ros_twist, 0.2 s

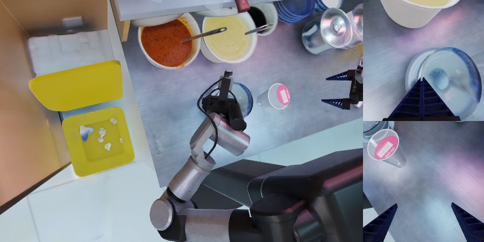R 243 -356 140, 28 51 -81, 73 -66 -17, 103. L 318 83 92, 42 -49 -77, -41 -86 32, 3. Camera 278 495 887, -1 -30 -96, -25 -92 29

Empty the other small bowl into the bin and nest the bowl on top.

right_twist: {linear: {x: 0.000, y: 0.000, z: 0.000}, angular: {x: 0.00, y: 0.00, z: 0.00}}
right_gripper: {position: 0.103}
left_twist: {linear: {x: 0.001, y: -0.003, z: 0.002}, angular: {x: -0.01, y: 0.01, z: 0.01}}
left_gripper: {position: 0.013}
